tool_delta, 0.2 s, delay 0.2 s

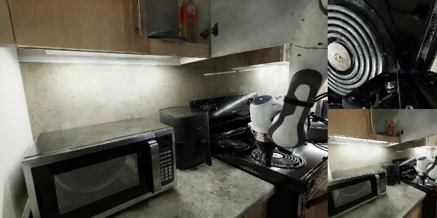R 464 390 688, 29 92 27, -69 40 -61, 0. Camera 455, -1 15 99, 100 5 0

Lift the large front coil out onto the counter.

R500497501501501500501
